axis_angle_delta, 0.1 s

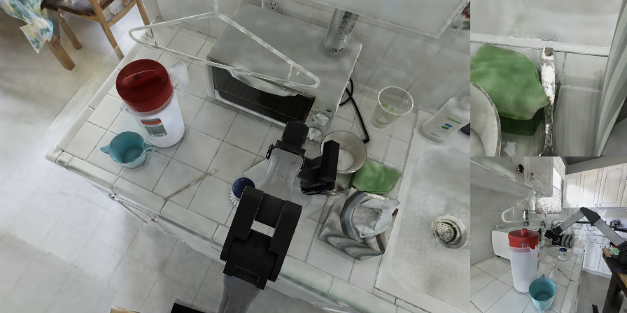R 472 -185 12, 5 -89 -45, -100 -4 -3, 38. Camera 155 -15 800, 39 11 -91, 26 -96 -1

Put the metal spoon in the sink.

position: -0.4 1.2 0.7; rotation: 0.05 -0.23 -0.97 7.8; gripper: 3.4
